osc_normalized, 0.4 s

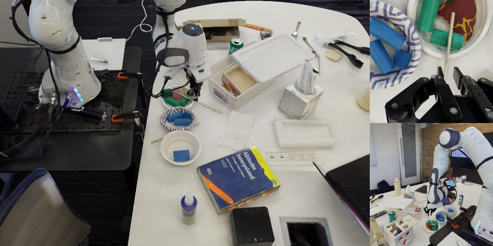R 433 68 66, 6 1 -100, 40 91 3, 24. Camera 354 -813 1076, 2 59 -81, 100 -3 0

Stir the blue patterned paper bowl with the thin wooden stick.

[0.010, 0.000, -0.113, 0.000, 0.000, 0.000, 0.46]
